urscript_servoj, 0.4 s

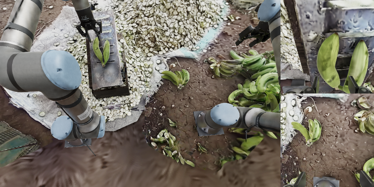R joints -99 -70 -102 -101 105 -10, 315 -535 437, -1 26 -97, 0 -97 -26, 87. L joints -91 -102 -77 -112 84 -3, 477 251 381, -36 -10 -93, 6 -99 8, 51. Camera -164 28 1032, 39 -2 -92, -8 -100 -1
servoj([-1.7288, -1.2158, -1.7864, -1.7591, 1.8291, -0.1729]) # right
rq_move(1) # right
servoj([-1.5926, -1.7855, -1.3454, -1.9505, 1.4691, -0.0495]) # left
rq_move(107) # left

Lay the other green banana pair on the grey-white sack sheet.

rq_move(0) # right
servoj([-1.7045, -1.8073, -1.1170, -2.0952, 1.5155, 0.1977]) # left
rq_move(106) # left
